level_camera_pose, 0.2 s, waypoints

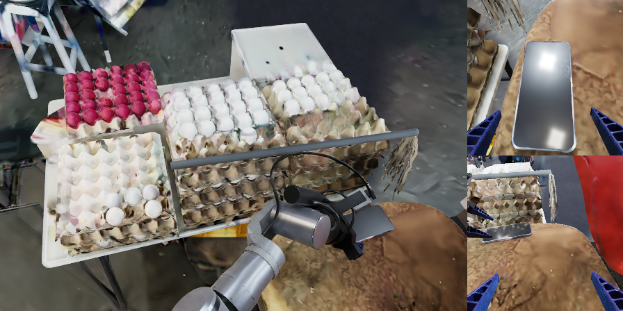R 564 681 141, -14 29 95, 99 3 14, 103. L 339 796 383, 70 64 32, 41 0 -91, 103. Camera 953, 5 80 59, 100 -6 0
R641670285486529595599503514103 L585699346570564532541500409103

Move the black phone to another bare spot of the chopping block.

L585700346570564532541500409103
